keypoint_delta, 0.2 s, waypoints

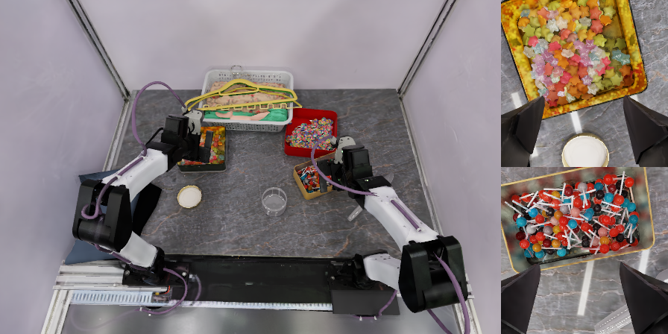R 231 892 463, -12 74 66, 98 0 18, 85. L -220 877 572, 18 73 66, 96 1 -27, 85. Camera 989, -4 87 50, 100 4 0

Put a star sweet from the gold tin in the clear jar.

R497488522498491510497492510 L505499520501496504501496504
